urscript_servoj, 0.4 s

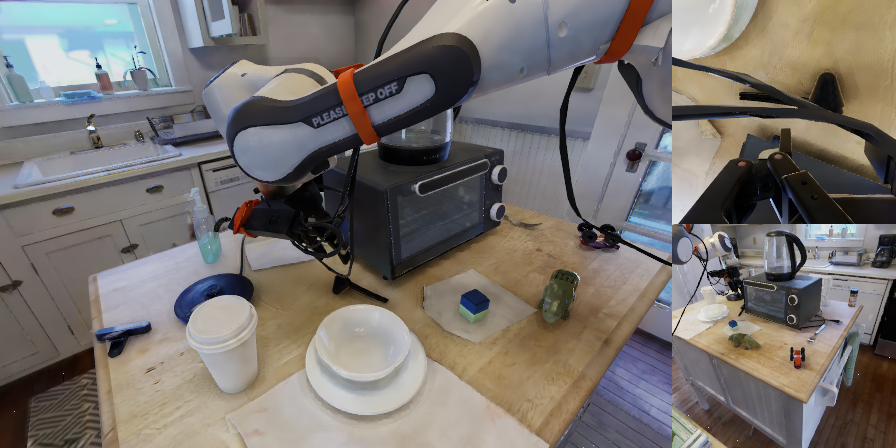R joints 11 65 20 -46 -34 91 105, 705 177 82, -14 -38 -91, 95 21 -23, 56. Camera 300 484 418, 70 -54 -47, -64 -77 -5
servoj([0.1958, 1.1393, 0.3502, -0.8076, -0.5986, 1.5886, 1.8374])
rq_move(91)

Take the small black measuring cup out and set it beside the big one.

servoj([0.2199, 1.1920, 0.3354, -0.7104, -0.5956, 1.5393, 1.8473])
